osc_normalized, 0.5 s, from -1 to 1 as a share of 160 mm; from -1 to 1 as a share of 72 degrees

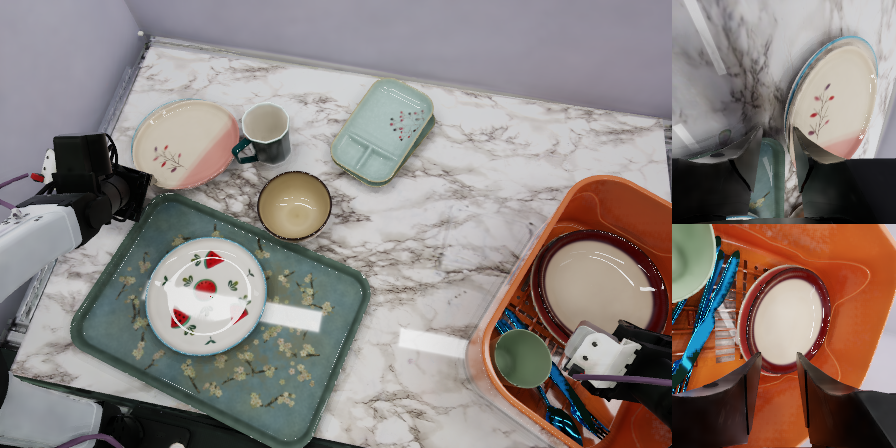R 285 -363 145, 62 33 -71, 78 -19 59, 41. L 404 414 37, 52 34 -78, 85 -17 50, 37. Camera 141 -10 751, 35 8 -93, 21 -98 -1

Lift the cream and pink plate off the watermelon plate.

[0.033, 0.770, 0.460, 0.104, -0.143, 0.148, -0.04, 0.000, -0.015, -0.003, -0.002, 0.004, -0.005, 0.14]
